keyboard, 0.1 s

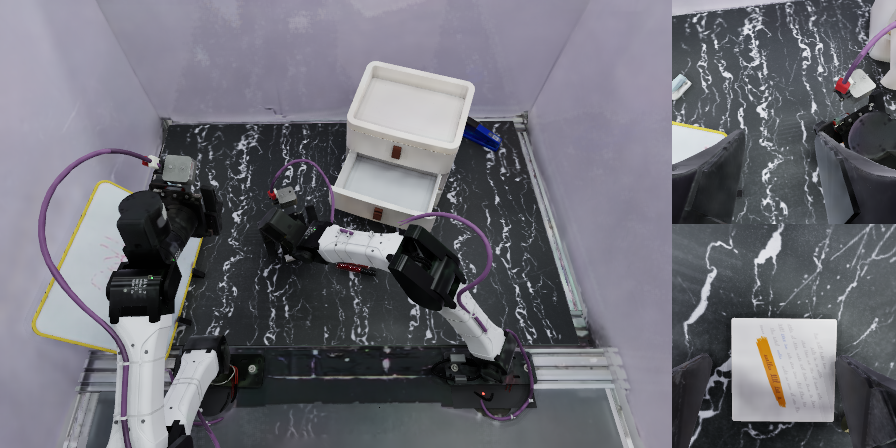R -124 943 500, -27 69 67, 93 0 37, 91. L -257 652 427, 13 31 94, 99 1 -14, 54. Camera 975, -1 87 50, 100 1 0

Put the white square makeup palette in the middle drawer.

R> d1 f1
